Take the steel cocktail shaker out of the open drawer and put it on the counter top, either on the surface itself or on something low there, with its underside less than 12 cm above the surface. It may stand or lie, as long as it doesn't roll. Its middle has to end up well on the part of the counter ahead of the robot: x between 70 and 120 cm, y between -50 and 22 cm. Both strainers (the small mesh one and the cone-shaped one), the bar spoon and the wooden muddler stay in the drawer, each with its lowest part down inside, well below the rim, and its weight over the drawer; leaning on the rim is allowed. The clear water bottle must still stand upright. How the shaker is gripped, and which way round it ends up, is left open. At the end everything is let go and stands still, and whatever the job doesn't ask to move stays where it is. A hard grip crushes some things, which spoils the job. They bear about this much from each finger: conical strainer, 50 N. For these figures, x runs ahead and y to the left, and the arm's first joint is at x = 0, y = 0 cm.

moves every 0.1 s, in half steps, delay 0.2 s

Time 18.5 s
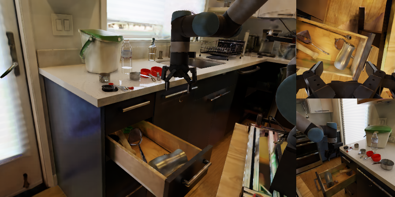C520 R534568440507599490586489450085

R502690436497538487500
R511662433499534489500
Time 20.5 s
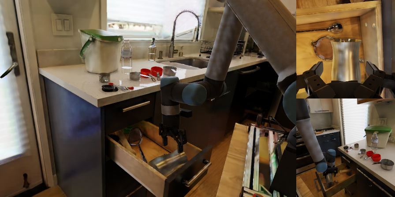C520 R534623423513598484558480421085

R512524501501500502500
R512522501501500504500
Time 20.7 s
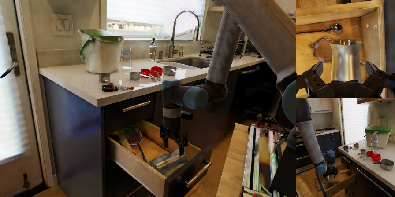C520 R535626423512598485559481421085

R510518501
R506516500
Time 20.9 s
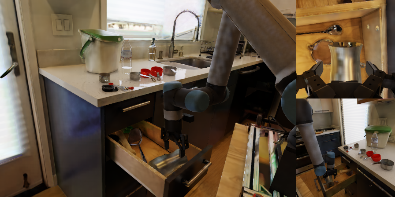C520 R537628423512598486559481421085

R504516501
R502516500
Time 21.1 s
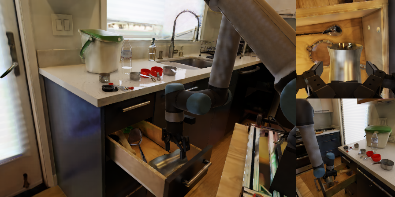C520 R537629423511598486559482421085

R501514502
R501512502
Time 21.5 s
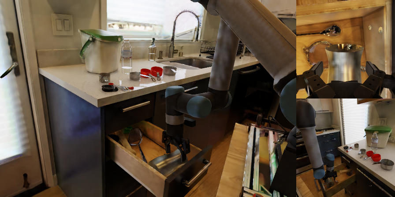C520 R538632422511598486559482421085

R501510502
R499508504
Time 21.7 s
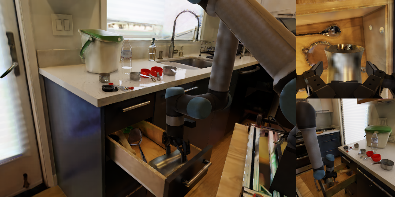C520 R538633422511598486559482421085

R499508504
R499506504
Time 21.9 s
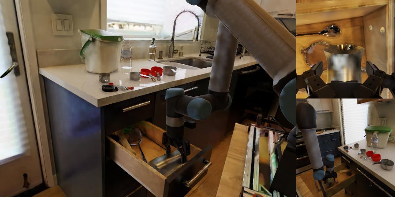C520 R538634422511598486559482421085

R501506502
R501506504
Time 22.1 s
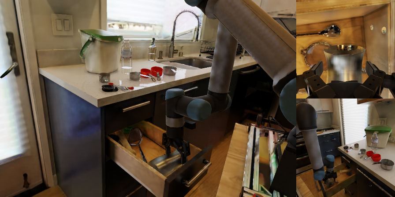C520 R538635422511598486559482421085

R499506504
R499506504
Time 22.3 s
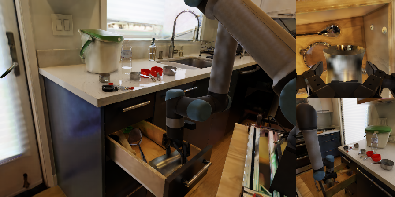C520 R538635422511598486559482421085

R500506502
R501506502
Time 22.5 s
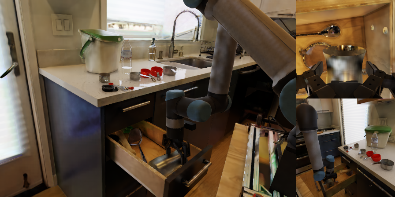C520 R539636422511598486559482421085

R499506504
R499504504
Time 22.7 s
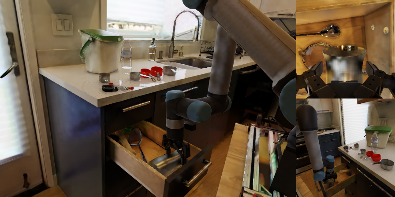C520 R539636422511598486559482421085

R499504504
R501504502
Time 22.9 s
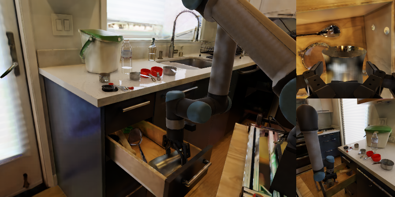C520 R539637422511598486559482421085

R500506502
R500504502
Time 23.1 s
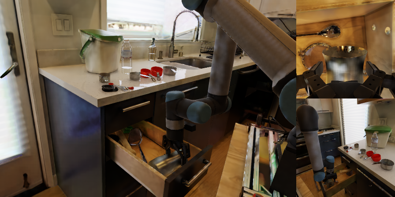C520 R539637422511598486559482421085

hold
hold
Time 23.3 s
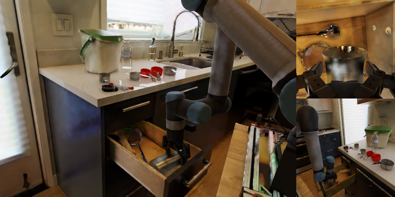C520 R539638422511598486559482421085

hold
R500500502500500500460
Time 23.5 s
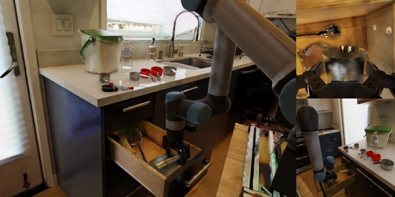C520 R539638422511598486559482421085

R500500502500500500460
R500500502500500500460
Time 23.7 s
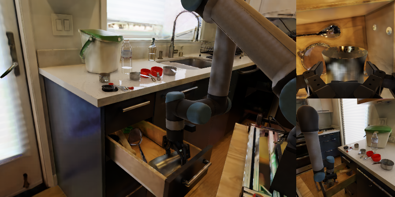C520 R539638422511598486559482421085

R500500502500500500460
R500500502500500500460
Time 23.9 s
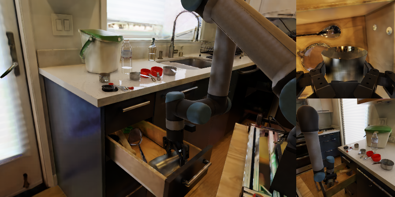C520 R539638422511598486559482421069

R500500500500500500460
R500500500500500500460
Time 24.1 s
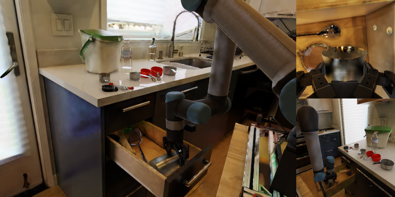C520 R539638422511598486559482421068

hold
hold
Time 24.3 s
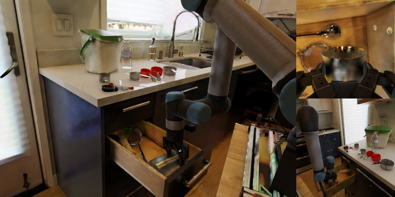C520 R539638422511598486559482421068

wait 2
R502488500
R502476500
R500466500
R500464502
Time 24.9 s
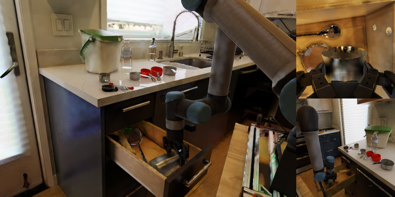C520 R539637422511598486559482421068

R500464502
R500464500
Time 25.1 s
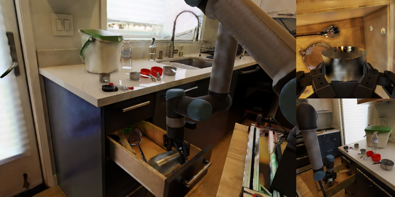C520 R539634422511598486559482421068

R498464500
R498464500
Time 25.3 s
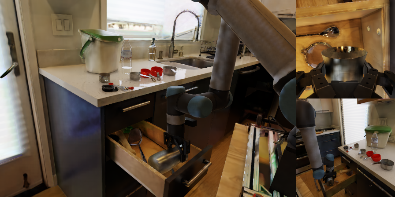C520 R539631422511598486559482421068

R498474501
R498474500
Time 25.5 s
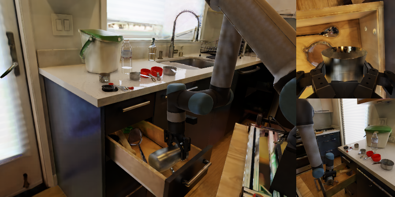C520 R539628422511598486559482421068

R498472500
R498464500
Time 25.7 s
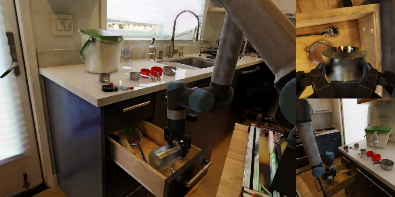C520 R539626422511598486559482421068

R498464500
R498462500
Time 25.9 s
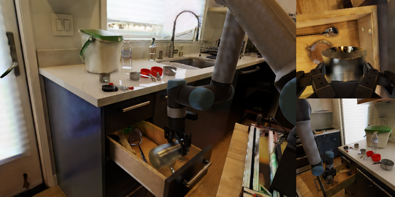C520 R539623422511598486559482421068

R498464500
R500464500
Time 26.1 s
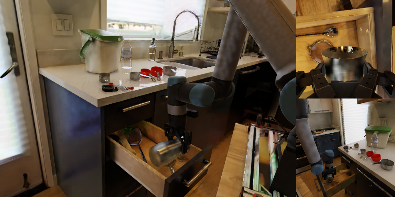C520 R539620422511598486559482421068

R500464498
R499474498
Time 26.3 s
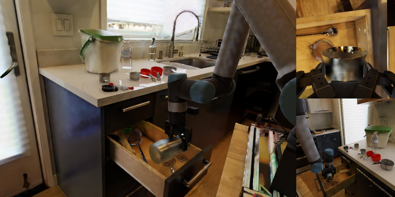C520 R539617422511598486559482421068

R498486500
R498496500
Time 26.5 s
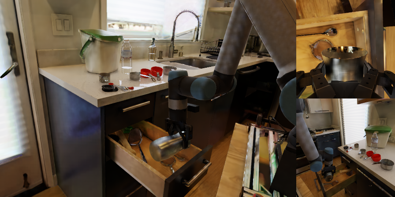C520 R539614422511598486559482421068

R498496500
R498496500
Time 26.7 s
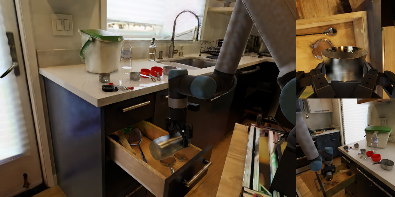C520 R539614422511598486559482421068

R498496501
hold
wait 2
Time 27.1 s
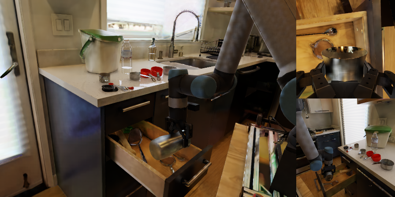C520 R539613422511598486559482421068

R499494510504498501490
R500480539509494504490
R502458583516488508490
R507432628524482512490
